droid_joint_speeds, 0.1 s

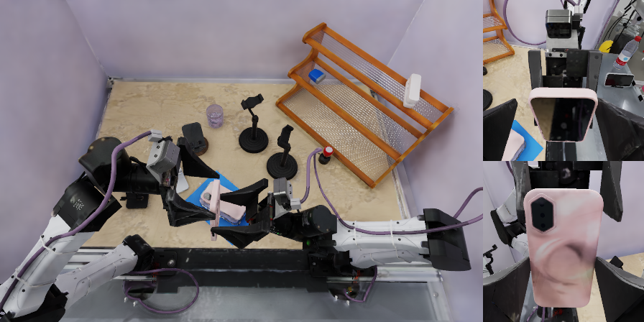R joints 81 60 28 59 0 12, 53 52 349, 15 88 45, 98 -7 -20, 75. L joints -40 44 67 -27 53 -7, 72 66 405, -4 -100 -6, -98 3 19, 89. Camera -152 11 957, 48 -1 -88, 0 -100 1

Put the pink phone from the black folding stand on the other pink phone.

[0.09, 0.35, -0.39, 0.57, 0.11, -0.06, 0.30, 0.67, -0.07, 0.18, -0.46, 0.60, 0.20, 0.00]
